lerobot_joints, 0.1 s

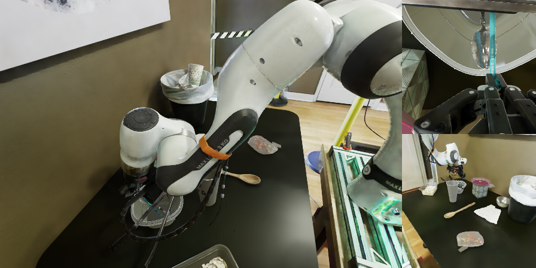R joints 33 50 -13 -89 -8 155 38, 728 268 115, 35 -7 -93, 12 99 -3, 6. Camera 359 558 645, 32 -74 -60, -93 -38 -2
{"j1.pos": 32.9, "j2.pos": 49.8, "j3.pos": -13.0, "j4.pos": -89.1, "j5.pos": -7.8, "j6.pos": 155.1, "j7.pos": 38.2, "grip.pos": 7}

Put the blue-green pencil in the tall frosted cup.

{"j1.pos": 45.3, "j2.pos": 44.3, "j3.pos": -26.5, "j4.pos": -103.0, "j5.pos": -14.6, "j6.pos": 171.1, "j7.pos": 49.4, "grip.pos": 0}
